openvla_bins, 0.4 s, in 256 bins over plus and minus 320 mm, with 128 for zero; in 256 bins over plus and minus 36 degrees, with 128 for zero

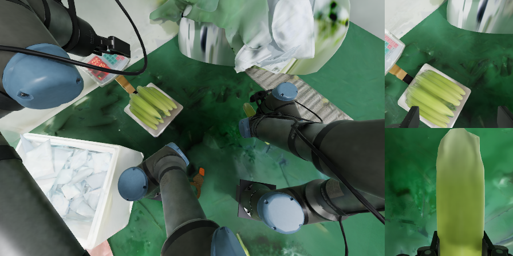R 357 -44 827, 5 28 96, 92 -39 6, 45. L -231 -224 436, 13 -22 97, 99 12 -11, 87. Camera 1003, -8 -30 -95

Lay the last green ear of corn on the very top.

109 142 121 127 118 106 65 128 128 128 128 128 128 254
